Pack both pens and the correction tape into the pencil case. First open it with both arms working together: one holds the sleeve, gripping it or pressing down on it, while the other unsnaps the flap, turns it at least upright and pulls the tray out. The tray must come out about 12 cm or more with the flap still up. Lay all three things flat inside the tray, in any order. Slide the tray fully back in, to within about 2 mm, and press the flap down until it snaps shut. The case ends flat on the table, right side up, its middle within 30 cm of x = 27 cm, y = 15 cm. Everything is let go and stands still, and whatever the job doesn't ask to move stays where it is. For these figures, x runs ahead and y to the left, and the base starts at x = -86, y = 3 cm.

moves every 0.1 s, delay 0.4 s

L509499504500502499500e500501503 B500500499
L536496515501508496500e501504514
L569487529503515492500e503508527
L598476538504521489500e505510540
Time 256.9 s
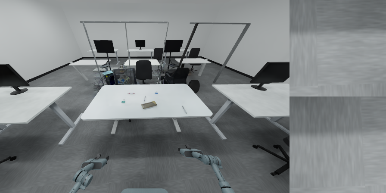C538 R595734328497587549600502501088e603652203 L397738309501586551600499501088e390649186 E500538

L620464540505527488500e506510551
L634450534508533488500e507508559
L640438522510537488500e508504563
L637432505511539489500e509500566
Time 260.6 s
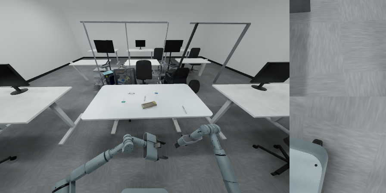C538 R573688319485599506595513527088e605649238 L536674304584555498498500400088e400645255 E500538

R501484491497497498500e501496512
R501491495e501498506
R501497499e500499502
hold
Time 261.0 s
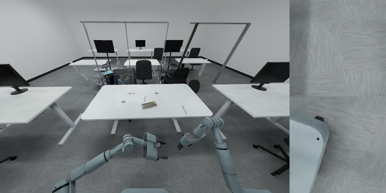C538 R573676312487599497593513533088e605647245 L536674304584555498498500400088e400645255 E500538

hold
hold
hold
B505499502
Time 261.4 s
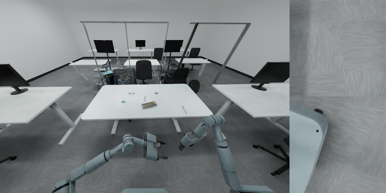C538 R573673311488599496593512535088e605646248 L536674304584555498498500400088e400645255 E500538

B510499504
B515498505
B518498506
B519498507
B519498507
B519498508
B518497508
B518497508
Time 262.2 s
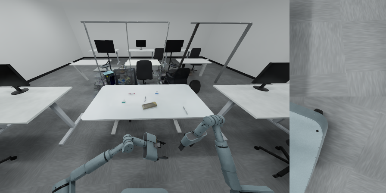C538 R581669311488599496593512534088e613642248 L544669305584555498498500400088e408640256 E500538

B518497508
B519497507
B519498508
B519498508
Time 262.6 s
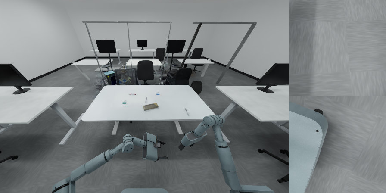C538 R575673314488599496593512534088e607647251 L538674308584555498497500400088e402645259 E500538

B519498508
B518497508
B518497507
B518497507
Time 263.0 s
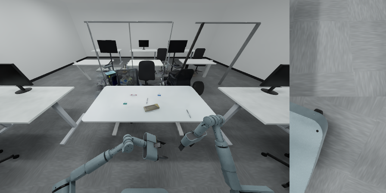C538 R574673314488599496593512535088e606646251 L537673308584555499498500400088e401644257 E500538

B519497507
B519498508
B519498508
B519498508
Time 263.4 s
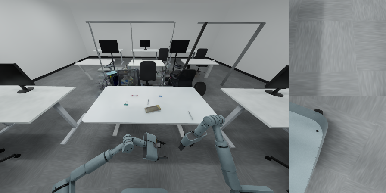C538 R576670318488599495593512535088e608643255 L539670312584555499499500400088e403641261 E500538

B519497508
B518497508
B518497507
B518497507
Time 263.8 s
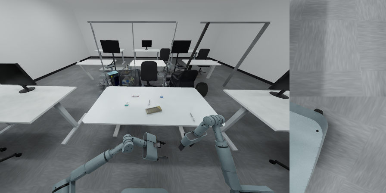C538 R575672317488599496593512535088e607645254 L537673311584555498498500400088e402644261 E500538

B519498508
B519498508
B519498508
B519498508
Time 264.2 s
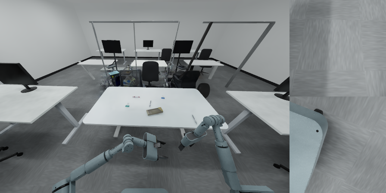C539 R575672314488599496593512534088e606645251 L537673308584555498497500400088e401644259 E500538

B519498507
B518498507
B518498508
B518498508
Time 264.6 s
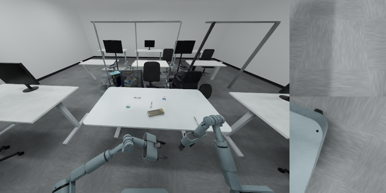C538 R578674317488599496593512534088e610647253 L541675311584555498498500400088e405645261 E500538

B519498508
B519498508
B519498507
B519498507
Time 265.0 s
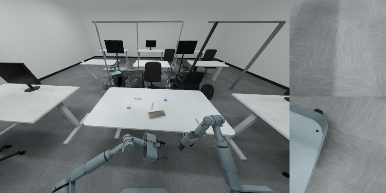C538 R576671316488599495593512535088e608644253 L538672309584555499499500400088e403643259 E500538

B519498508
B519498508
B518499508
B518499508
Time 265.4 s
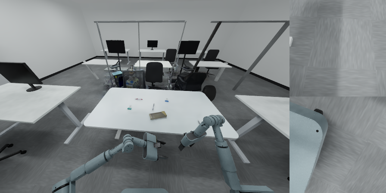C538 R577675313488599496593512534088e608648250 L539676307584555498498500400088e404646258 E500538

B518499508
B519499507
B519499507
B519499507
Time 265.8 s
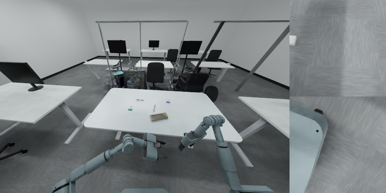C538 R576670315488599496593512534088e607643251 L538670309584555498497500400088e402641261 E500538

B519499508
B519499508
B519500508
B519500508
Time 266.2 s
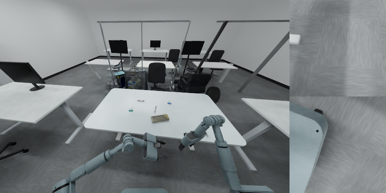C538 R576671310488599496593512533088e607644246 L539672304584555497497500400088e403643256 E500538

B519500508
B519499508
B519499507
B519499507
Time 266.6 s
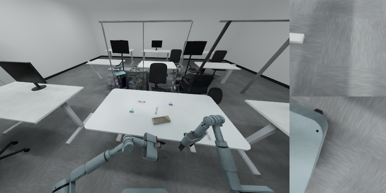C538 R576673313488599496593512534088e608646249 L539673307584555498497500400088e403644258 E500538

B519499508
B518499508
B518499508
B518500508
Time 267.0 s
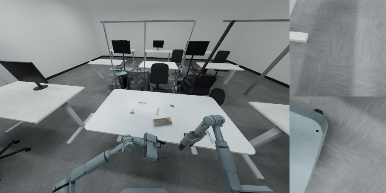C538 R582666315488599495592512536088e615639253 L544667308584555500500500400088e410638256 E500538

B519500507
B519500507
B519499508
B519499508
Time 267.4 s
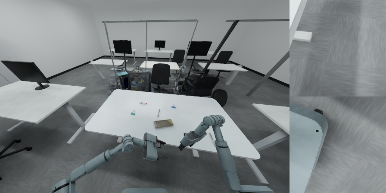C538 R579668311488599496593512535088e611641248 L541668305584555498498500400088e406639255 E500538

B519499508
B519499508
B519499508
B519499507
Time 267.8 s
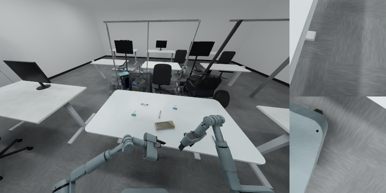C538 R575670313488599496593512534088e607644249 L538671307584555498497500400088e402642258 E500538

B519499507
B519500507
B519500508
B519500508
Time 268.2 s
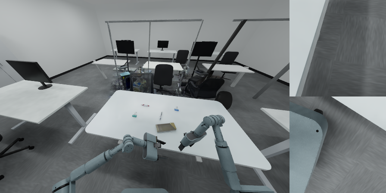C538 R576673314488599496593512534088e607646251 L538673308584555498498500400088e402644259 E500538

B519499508
B519499508
B519499508
B519499508
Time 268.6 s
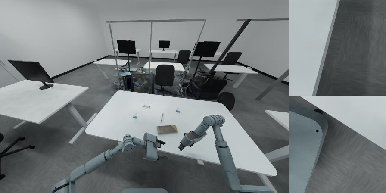C539 R576672313488599496593512534088e608645250 L538673307584555498497500400088e403644259 E500538

B519499507
B519499508
B519499507
B519500507
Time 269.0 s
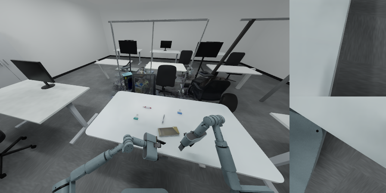C539 R579678311488599496593512534088e610651248 L541678305584555498497500400088e405649256 E500538

B519500508
B518500508
B518499508
B518499508
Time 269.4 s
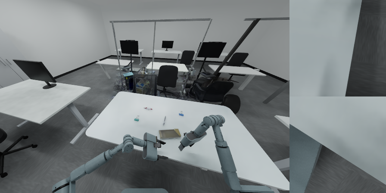C539 R577672312488599496594512533088e608645249 L539673307584555497496500400088e403644259 E500538

B519499508
B519499508
B519499507
B519499507
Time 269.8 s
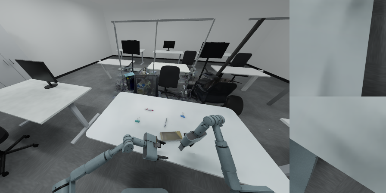C538 R578671311488599496594512533088e609645248 L540672306584555497496500400088e404643258 E500538

B519499507
B519500508
B519500508
B519500508
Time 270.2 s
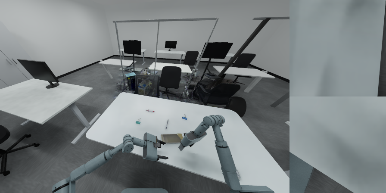C539 R578671316488599495593512535088e611644253 L541672309584555499499500400088e406643258 E500538

B519499508
B519499508
B519499508
B519499507
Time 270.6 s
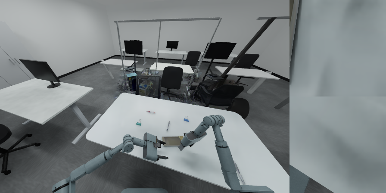C539 R576674313488599496593512535088e608647250 L539674306584555499498500400088e403645256 E500538

B519499507
B519499508
B519499508
B519499508
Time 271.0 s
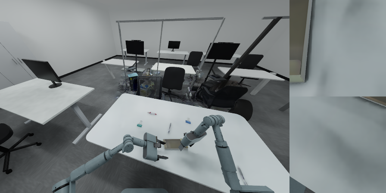C538 R574671313488599496593512534088e605645249 L536672307584555498497500400088e400643259 E500538

B519499508
B519499507
B519500507
B519500508
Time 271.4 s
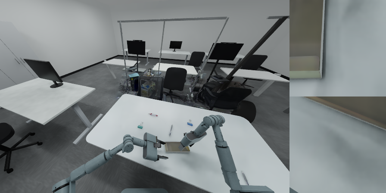C538 R577671315488599496593512534088e609645252 L540672309584555498498500400088e404643260 E500538

B519500508
B514500506
B509500504
hold
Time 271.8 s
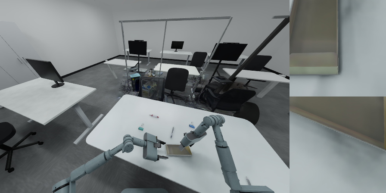C539 R575671308488599496593512535088e607644245 L537672302584555499498500400088e402643252 E500538

hold
hold
hold
hold
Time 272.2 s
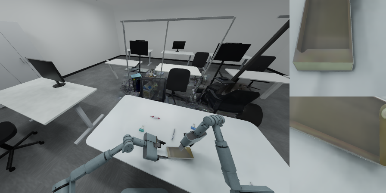C538 R577672311488599496593512534088e608645248 L539672305584555498497500400088e404643257 E500538

L506504501e506500500
L521513506e521499502
L537522508e536497503
L544524506500501500500e544495503
L540521502e541493502
L527513500e527495501
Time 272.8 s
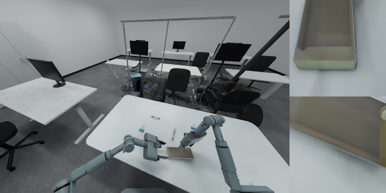C538 R577672311488599496593512534088e608645248 L543676306583556497497500400088e408643257 E500538

L511504499e511497501
L503500499
hold
hold
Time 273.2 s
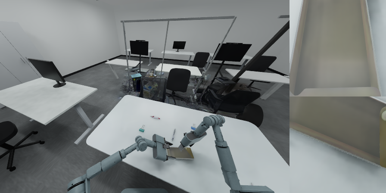C538 R577672311488599496593512534088e608645248 L559685307583556496496500400088e421641258 E500538

hold
L500504503
L500507505
L500510503
L500512501
L500514500
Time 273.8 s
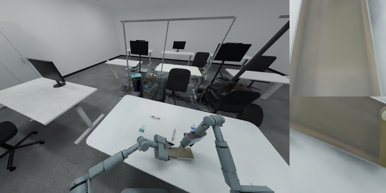C538 R577672311488599496593512534088e608645248 L559686308583556496496500400088e424641258 E500538

L500513500
L500512500
L500509499
L500504499500500500460
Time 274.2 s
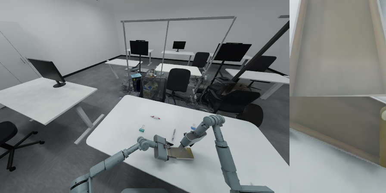C538 R577672311488599496593512534088e608645248 L559691309583556497496500400088e424640259 E500538

L501501500500500500460
L500500500500500500460
L500500500500500500460
L500500500500500500460
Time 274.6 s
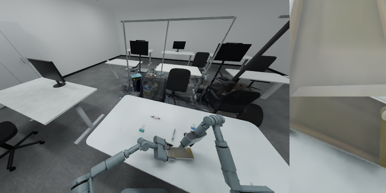C538 R577672311488599496593512534088e608645248 L559694309583556497496500400074e425640258 E500538

L500494500
L500488500
L500486500
L500486500
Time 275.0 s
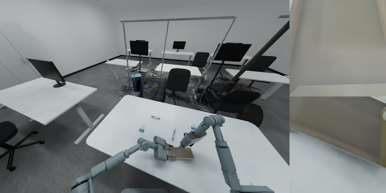C538 R577672311488599496593512534088e608645248 L559694309583556497496500400075e425640258 E500538

L500487500
L500487500
L500488501
L500494500
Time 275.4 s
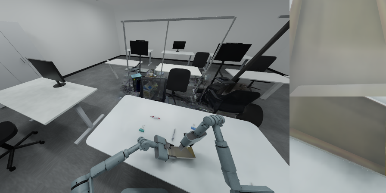C538 R577672311488599496593512534088e608645248 L560688309583555497496500400075e425640259 E500538

hold
hold
hold
B504500505
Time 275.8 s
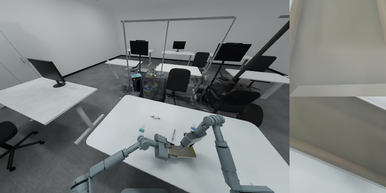C538 R577672311488599496593512534088e608645248 L560684309583555496496500400075e424640259 E500538

B507500511
B511500516
B512500519
B513500520
B513500521
B513500521
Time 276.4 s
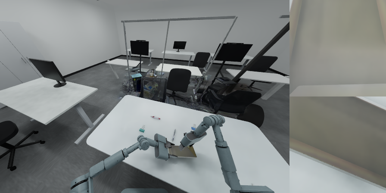C538 R576672312488599496593512534088e608645249 L559684310583555497496500400075e424640259 E500538

B513500521
B512500521
B512500522
B512500522
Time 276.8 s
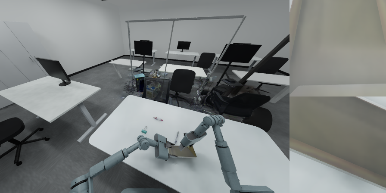C539 R575673314488599495593512535088e608646251 L558686312583555497497500400075e423642260 E500538

B513500522
B513500522
B513500521
B513500521
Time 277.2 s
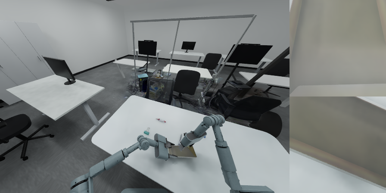C539 R576674312488599496593512534088e608647249 L559686310583555497496500400075e424642260 E500538

B513500521
B513500521
B512500522
B512500522
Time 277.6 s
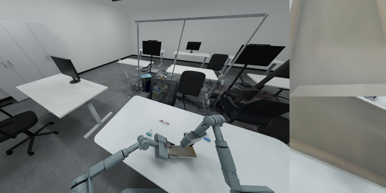C538 R580675315488599496593512534088e612648252 L563687312583555497496500400075e427643262 E500538

B512500522
B513500521
B513500521
B513500521
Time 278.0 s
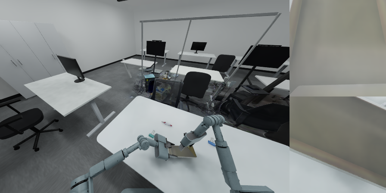C539 R578673313488599496593512535088e610646250 L560685310583555497497500400075e425641259 E500538

B513500521
B513500522
B513500522
B513500522
